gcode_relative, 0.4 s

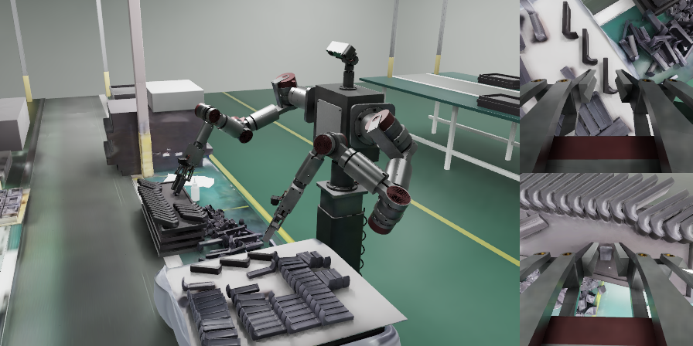R 633 -198 135, 53 14 -84, 24 -97 -1, 25. L 450 419 187, 40 -24 -88, -51 -86 0, 31. Camera 930 1680 888, -32 -88 -34, -94 34 0

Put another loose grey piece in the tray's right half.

T1 G91 G1 X-20.0 Y-5.7 Z22.9 A0.0 B0.0 C0.0 S26.5
T2 G91 G1 X0.0 Y0.0 Z0.0 A0.0 B0.0 C0.0 S32.5
